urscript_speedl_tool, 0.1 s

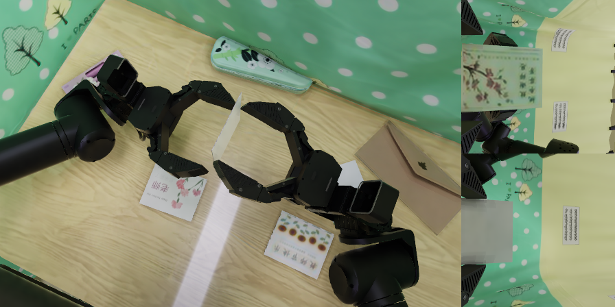R -3 521 167, -85 -34 41, 43 0 90, 88. L -1 563 166, 84 -34 -42, -44 0 -90, 106. Camera 765, 0 97 25, 100 0 0

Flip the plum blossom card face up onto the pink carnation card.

speedl(in_tool([0.003, -0.003, -0.005, 0.04, -0.01, 0.02]), a=5) # right
rq_move(72) # right
speedl(in_tool([-0.006, -0.002, 0.008, 0.00, 0.03, -0.02]), a=5) # left
rq_move(67) # left
